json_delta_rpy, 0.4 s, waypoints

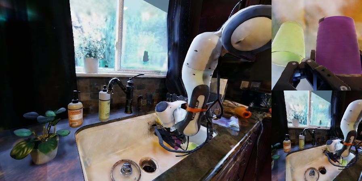R 503 -21 -130, 3 -61 -79, 100 7 -2, 73. Camera 122 604 324, 81 -54 -20, -54 -84 7

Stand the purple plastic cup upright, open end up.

{"arm": {"position": {"x": 8.7, "y": -33.7, "z": -3.4}, "rotation": {"roll": -22.7, "pitch": -2.7, "yaw": 1.0}, "grip": 0.38}}
